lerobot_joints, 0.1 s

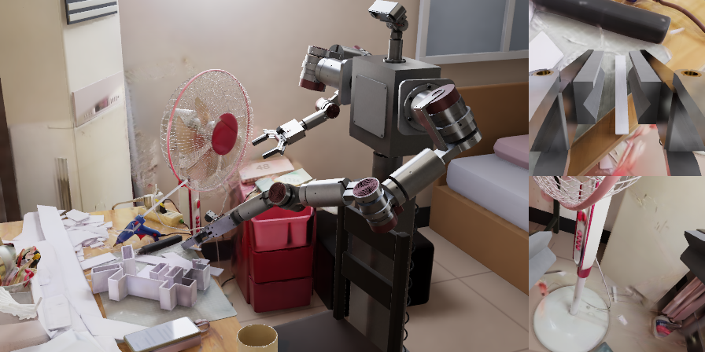R joints 16 -82 -72 -122 31 -15 -18, 248 -475 98, 92 -1 -39, 11 -95 29, 82. L joints 32 78 -15 -52 -33 22 -36, 661 80 20, 62 -54 -57, -66 -75 0, 18. Camera 1026 1739 847, -32 -88 -34, -94 34 0
{"right_j1.pos": 15.6, "right_j2.pos": -81.5, "right_j3.pos": -71.5, "right_j4.pos": -122.5, "right_j5.pos": 31.0, "right_j6.pos": -15.2, "right_j7.pos": -18.1, "right_grip.pos": 100, "left_j1.pos": 31.6, "left_j2.pos": 77.5, "left_j3.pos": -15.1, "left_j4.pos": -52.2, "left_j5.pos": -32.9, "left_j6.pos": 21.8, "left_j7.pos": -36.3, "left_grip.pos": 21}

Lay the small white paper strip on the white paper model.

{"right_j1.pos": 15.6, "right_j2.pos": -81.5, "right_j3.pos": -71.5, "right_j4.pos": -122.5, "right_j5.pos": 31.0, "right_j6.pos": -15.2, "right_j7.pos": -18.1, "right_grip.pos": 100, "left_j1.pos": 31.6, "left_j2.pos": 77.9, "left_j3.pos": -14.7, "left_j4.pos": -51.4, "left_j5.pos": -33.5, "left_j6.pos": 21.4, "left_j7.pos": -36.1, "left_grip.pos": 21}
